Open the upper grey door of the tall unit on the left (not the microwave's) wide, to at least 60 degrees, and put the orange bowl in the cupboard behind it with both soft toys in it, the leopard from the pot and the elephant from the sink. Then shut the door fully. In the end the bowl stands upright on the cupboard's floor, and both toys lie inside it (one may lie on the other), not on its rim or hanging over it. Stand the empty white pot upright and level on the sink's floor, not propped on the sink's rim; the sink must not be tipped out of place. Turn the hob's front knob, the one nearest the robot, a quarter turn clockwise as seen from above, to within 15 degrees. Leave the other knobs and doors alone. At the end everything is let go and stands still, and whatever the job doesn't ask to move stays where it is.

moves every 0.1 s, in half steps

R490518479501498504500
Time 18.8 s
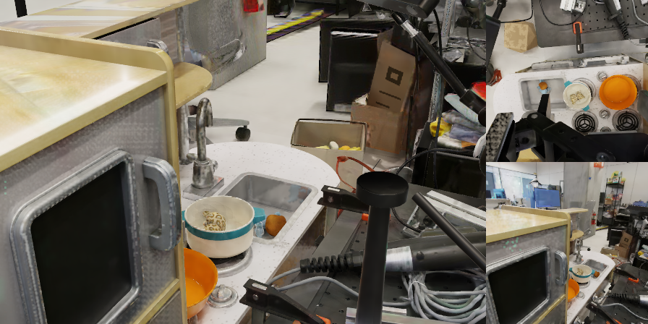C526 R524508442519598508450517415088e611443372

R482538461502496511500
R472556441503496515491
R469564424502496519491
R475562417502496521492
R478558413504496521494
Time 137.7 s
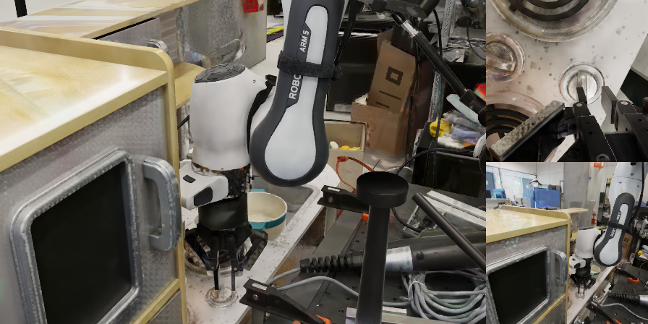C526 R496652446502600499600498492023e548490433

R489522504
R489522504
R491520502
R494516501
R496510501
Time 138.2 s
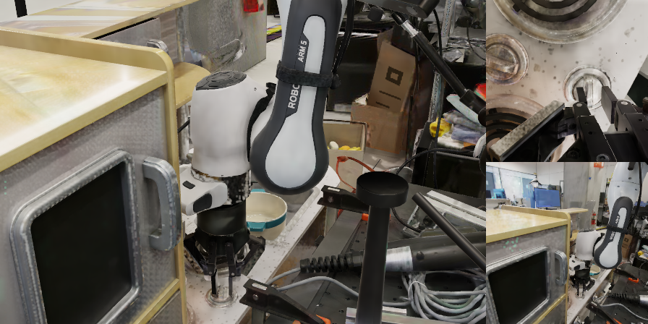C526 R495655446501600500600499492023e546492433

hold
hold
hold
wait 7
R500498502500500500477
R500498502500500500477
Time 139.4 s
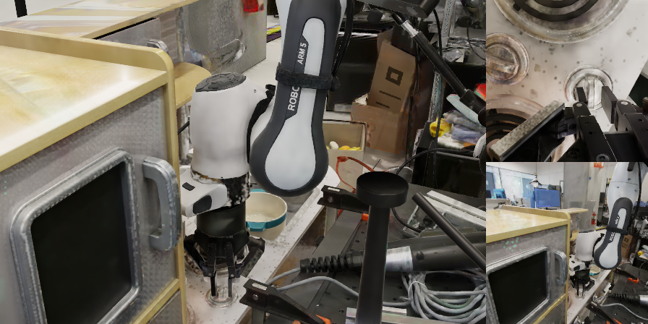C526 R495655446500600500600500492016e546493433

R500498502500500500477
R506498501500500500491
R508496500500500500491
R508496500500500498491
R508496500
R508496500
R508496500
R508496500
R508496500500520498491
R508496500500538498491
R508496500500564498491
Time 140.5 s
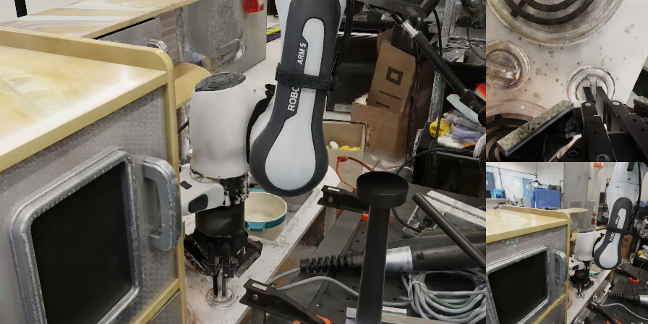C526 R494655446500600500598500481009e545493432

R508496500500586500491
R508496500500602500491
R508496500500612500491
R508496500498616500491
R510496500498620500491
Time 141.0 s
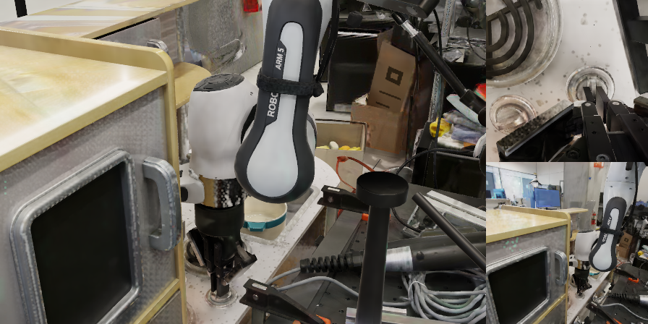C526 R494655446500600500565500424009e541492426

R511496498498614500491e474490460
R511496498500610500491e476492460
R511496498500594500491
R511496498500582500491
R511496498500562502491
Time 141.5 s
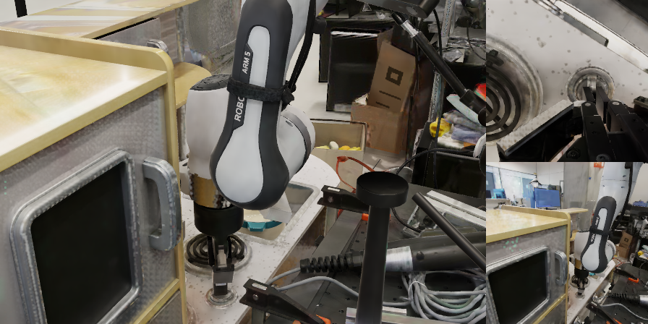C526 R494655446501600500507500400009e537491421

R511496498500546502491
R511496498500528502491
R511496498500516500491
R511496498500510500491
R511496498500506500491
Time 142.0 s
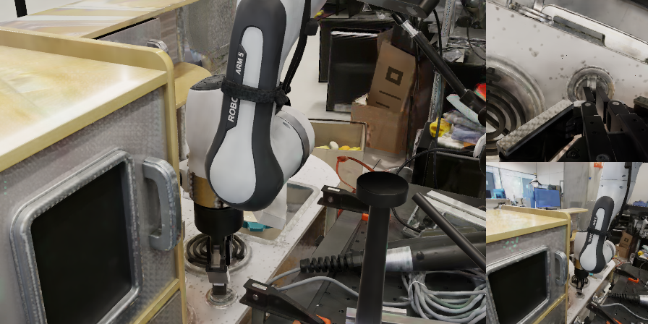C526 R494655446501600500493500400009e536491420

R511496498498506500517
R511496498498506502517
R511496498498506502517
R511496496498502500509e499494494
R510498494e499494494
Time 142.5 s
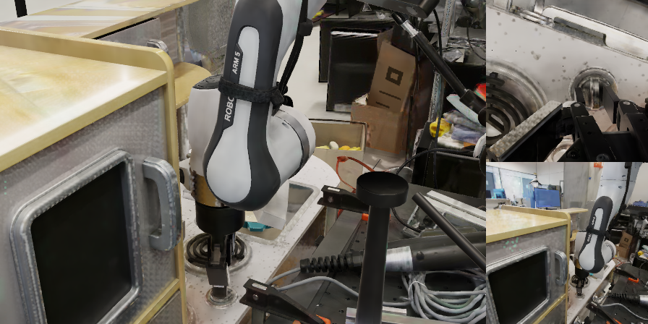C526 R495655447500600500490500400026e536491420

R506496491
R504496493
R501496494
R501494496
R498494498
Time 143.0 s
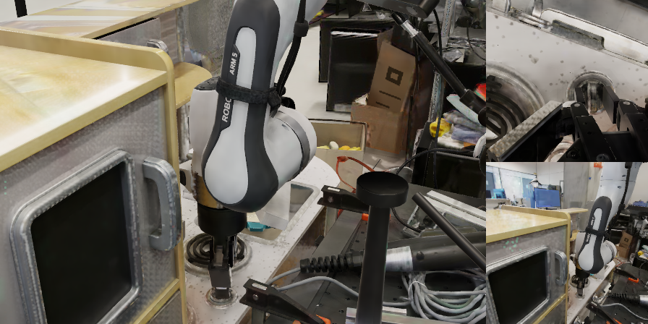C526 R495656446501600500491500400026e536491419

R500494498
R500462498500500500507
R500430500500500500507
R500388500500500500518
R504356499500500500511
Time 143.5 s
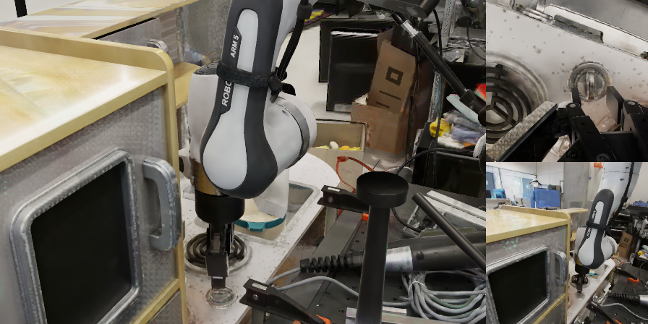C526 R494648447499600501492501400038e538485417

R510354494498500498517
R514366493499500496508
R516410491497500495506
R516452493
R513486497
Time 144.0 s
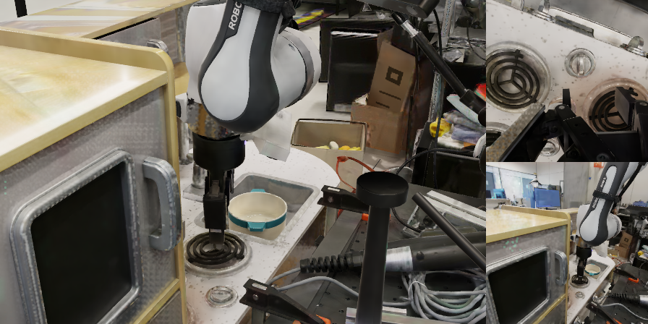C526 R494628446499600500492500400050e547469412

R508504500
R505508503
R501506506
R498504508
R496504507
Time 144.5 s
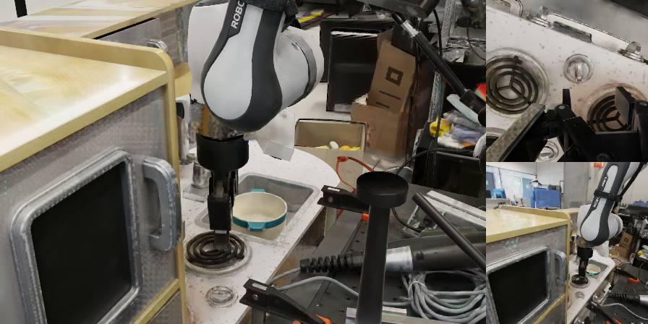C526 R496628445500600500492500400050e548469411

R494504507
R492502507
R492502507
R493504505
R497504503
R500504502
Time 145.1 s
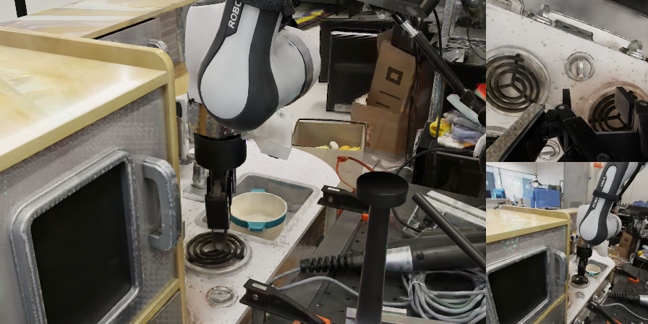C526 R495628446501600500492500400050e547469412

hold
hold
hold
hold
hold
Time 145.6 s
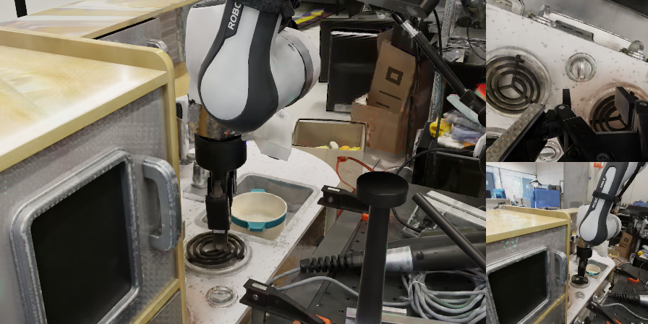C526 R495629447501600500492500400050e547470412

hold
hold
hold
hold
hold
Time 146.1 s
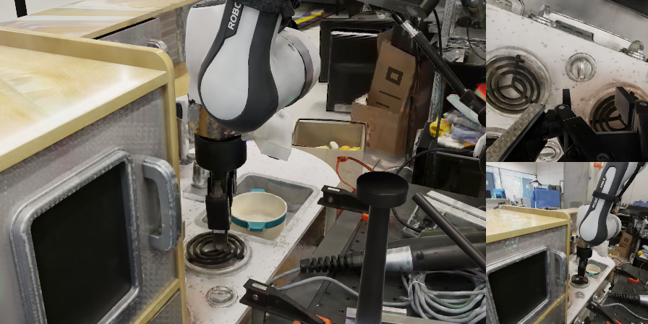C526 R495629447501600500492500400050e547470412

hold
hold
hold
hold
hold
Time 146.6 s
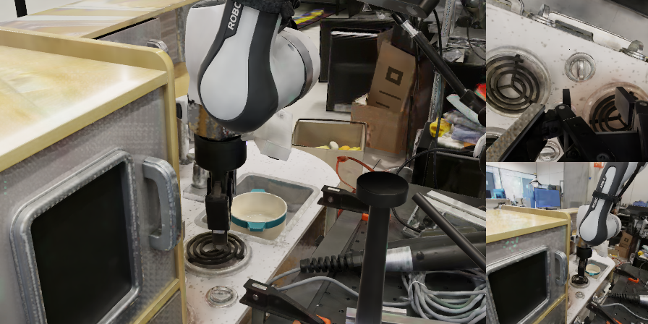C526 R495629446501600499492500400050e547470412

done
